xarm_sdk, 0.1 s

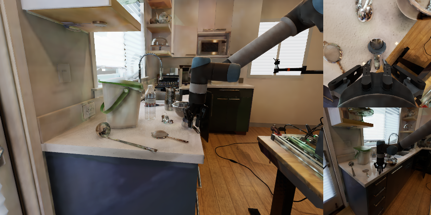R 687 39 36, 5 -7 -100, -80 -60 0, 34. Camera 737 807 294, 13 -96 -23, -99 -14 0
arm.set_servo_cartesian([687.2, 38.8, 36.4, 180.0, -4.8, -52.9])
arm.set_gripper_position(338)

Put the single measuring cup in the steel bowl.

arm.set_servo_cartesian([687.3, 37.8, 28.1, 179.9, -4.8, -52.9])
arm.set_gripper_position(341)
